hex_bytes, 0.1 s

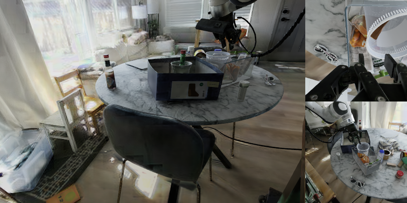R 346 147 795, 39 86 32, -51 -9 86, 39. Camera 336, -2 47 88, 100 5 0

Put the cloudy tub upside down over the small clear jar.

81D8018368008008008EA
